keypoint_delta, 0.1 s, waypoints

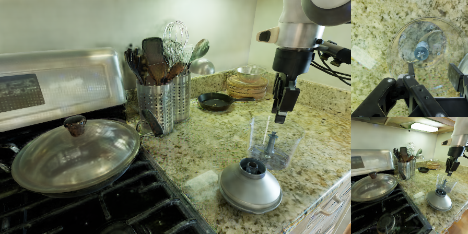R 262 240 463, 0 100 0, -27 0 -96, 51. Camera 381, -1 47 89, 100 1 0

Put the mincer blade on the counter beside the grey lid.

R504532503499500495502500506
